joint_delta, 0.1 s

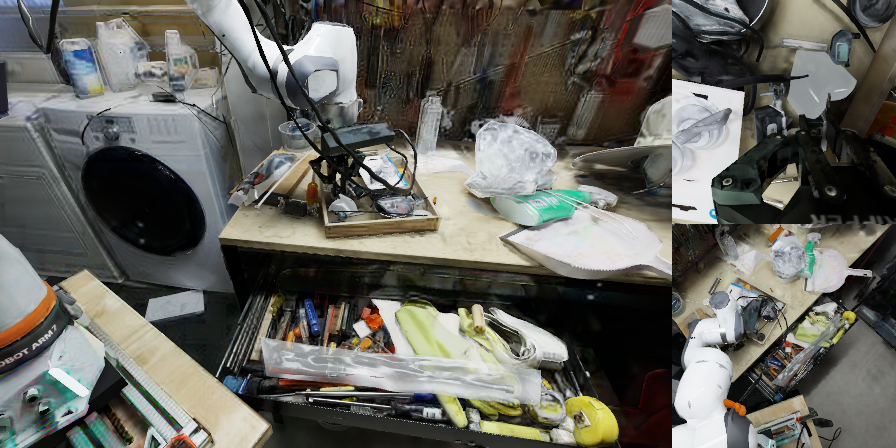R joints -10 21 -1 -118 1 142 -71, 588 -116 33, 2 -1 -100, -85 52 -2, 22. Camera 35 -515 438, 65 48 -60, 59 -81 -1

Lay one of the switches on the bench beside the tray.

R500483500504499475502478
